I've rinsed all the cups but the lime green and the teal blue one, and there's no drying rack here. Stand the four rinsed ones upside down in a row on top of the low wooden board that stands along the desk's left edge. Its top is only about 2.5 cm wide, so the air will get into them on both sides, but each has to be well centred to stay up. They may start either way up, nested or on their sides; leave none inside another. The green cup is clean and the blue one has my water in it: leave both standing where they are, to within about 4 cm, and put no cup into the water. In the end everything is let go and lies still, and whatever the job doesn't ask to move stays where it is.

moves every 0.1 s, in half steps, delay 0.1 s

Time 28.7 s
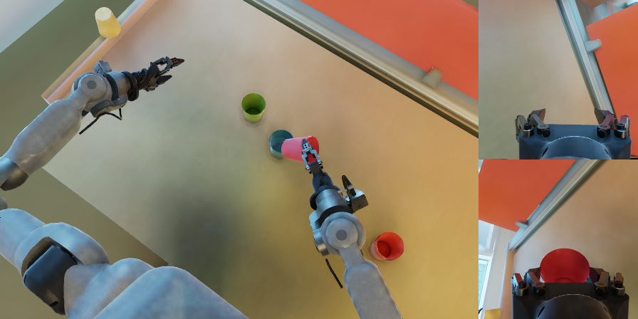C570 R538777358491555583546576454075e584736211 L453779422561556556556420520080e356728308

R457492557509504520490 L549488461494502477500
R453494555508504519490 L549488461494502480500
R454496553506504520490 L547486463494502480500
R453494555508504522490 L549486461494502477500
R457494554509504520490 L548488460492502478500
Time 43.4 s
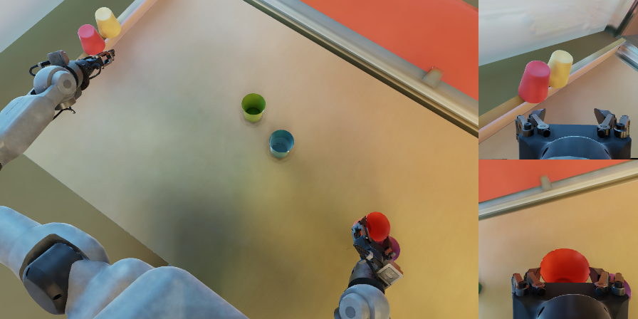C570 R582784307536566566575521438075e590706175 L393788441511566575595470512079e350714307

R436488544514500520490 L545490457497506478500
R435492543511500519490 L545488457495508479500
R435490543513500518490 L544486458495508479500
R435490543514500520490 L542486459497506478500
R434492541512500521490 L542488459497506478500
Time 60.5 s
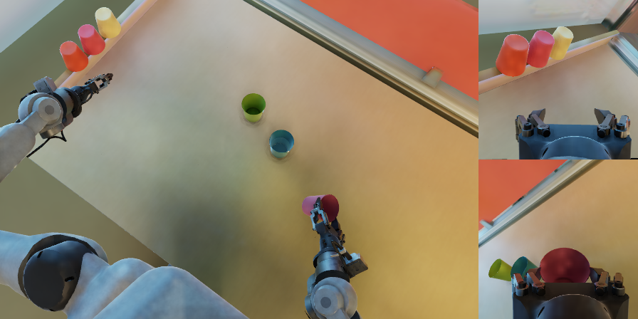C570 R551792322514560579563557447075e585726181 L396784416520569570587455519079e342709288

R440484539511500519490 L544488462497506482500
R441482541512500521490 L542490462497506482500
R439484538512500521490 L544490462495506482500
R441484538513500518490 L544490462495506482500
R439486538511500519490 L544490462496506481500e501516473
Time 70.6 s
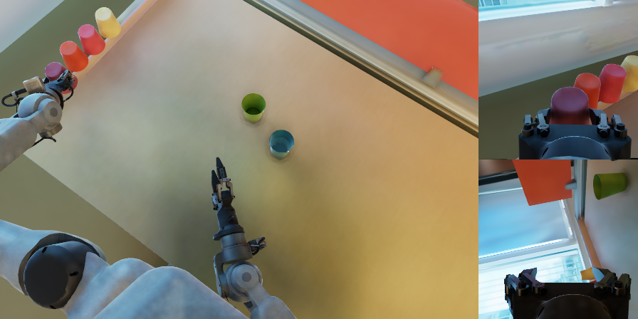C570 R476771347479508597485598489089e554764200 L358789425474562574592494538062e343699299

R500504493e493504486 L481508508500498507490
R500504493e490504485 L480512506500498507490
R500504493 L483512507502498506490
R498500494 L483512504
R499500496 L488510504499500503490
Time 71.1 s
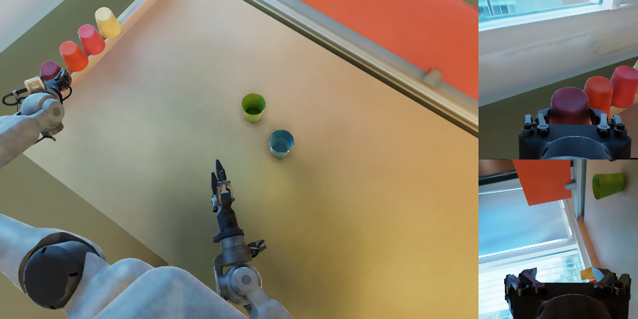C570 R476771345479508597485598489089e553765198 L354791427469560574592498539062e344698303

R502504496 L488506504501498504490
R502504496 L491506504
R501504494 L490506502499500503490
R499502496 L490506502501500504490
L493504500
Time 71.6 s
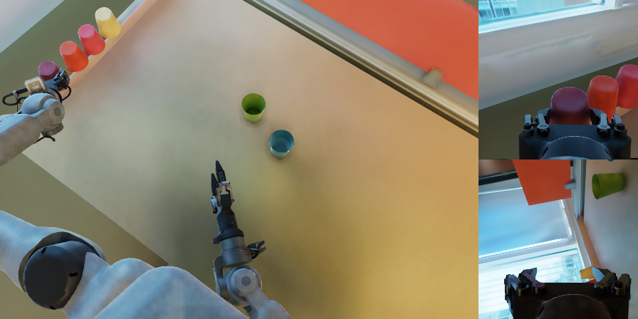C570 R476771345479508597485598488089e553764198 L352793428467558574592500540061e345697306

L497504499
L496502498
hold
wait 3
L494510519
L490520538
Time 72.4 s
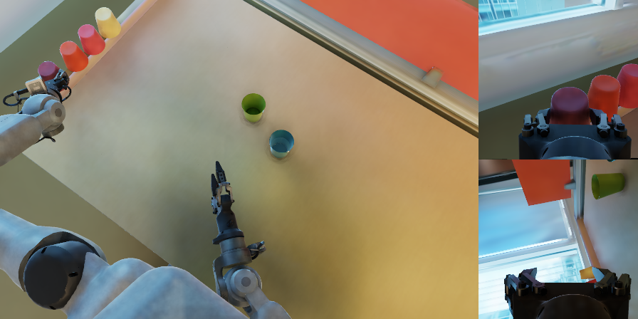C570 R476771344479508597485598488089e553764198 L351794429467558574592501540061e346696308

L490522538
L487526524
L488528508
L491524501
L493518497
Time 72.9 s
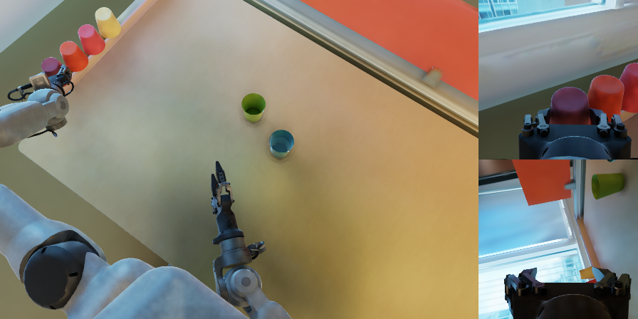C570 R476771344479508597485598488089e553764198 L350800435467558575592500540061e355690322

L496514498
L499512498
L499510498
L499508496498500501519
L498508494496500501519
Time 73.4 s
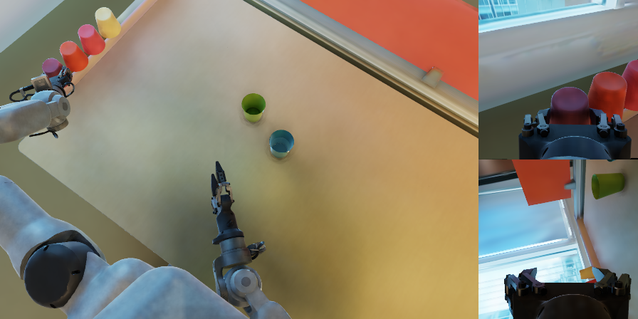C570 R476771344479508597485598488089e553764198 L350802436466557575592501540063e358688327

L498508494497500499515
hold
hold
hold
hold
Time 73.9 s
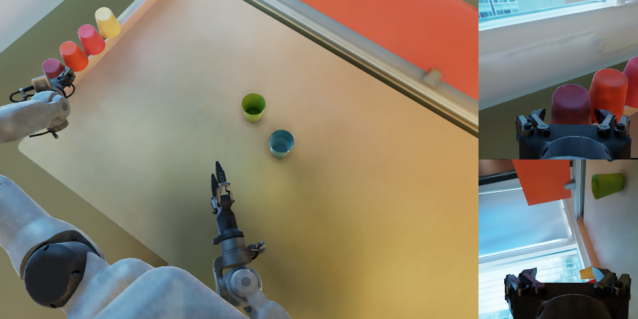C570 R476771344479508597485598488089e553764198 L350803435467558574592501540079e357689325

L507482483
L517462464
L526454457
L536446468503500493500
L533438474
L526440470
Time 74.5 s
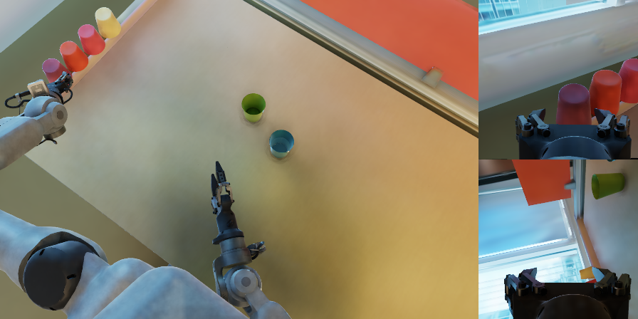C570 R476771344479508597485598488089e553764198 L352794426466559573591503540079e345699304

L523440470
L522438472
L515460487
L509484499
L503496501
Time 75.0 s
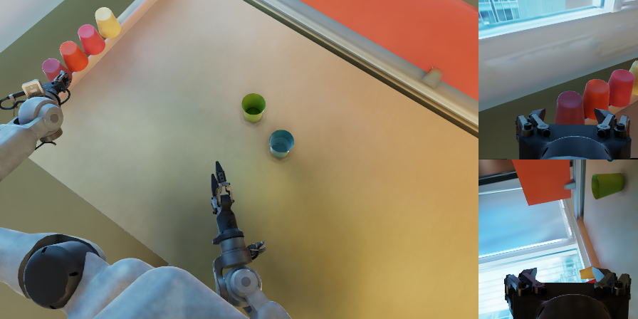C570 R476771344479508597485598488089e553764198 L356782419467559574592502540079e341702292

L500496500
L498496501
hold
hold
hold
hold
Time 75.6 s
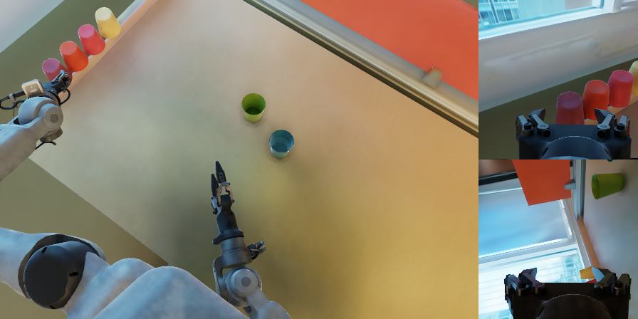C570 R476771344479508597485598488089e553764198 L356782419467559574592502540079e341702291

hold
hold
hold
hold
hold
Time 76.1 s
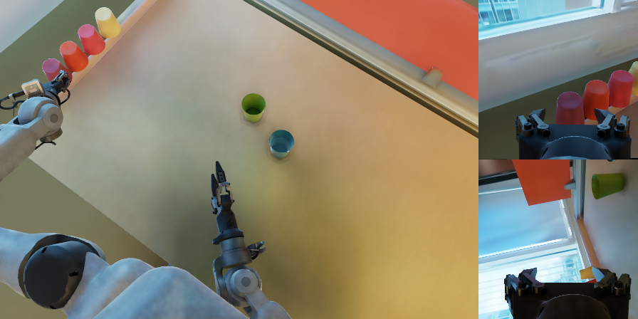C570 R476771344479508597485598488089e553764198 L356782419467559574592502540079e341702291

hold
hold
hold
hold
hold
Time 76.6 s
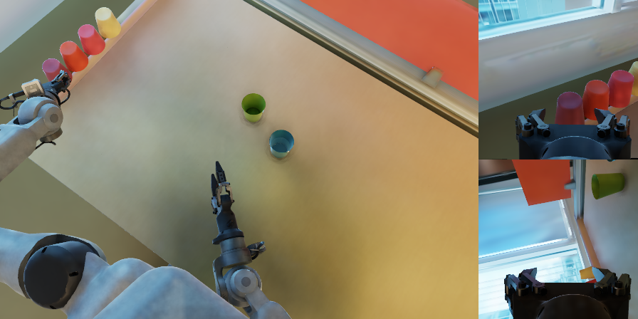C570 R476771344479508597485598488089e553764198 L356782419467559574592502540079e341702291

done
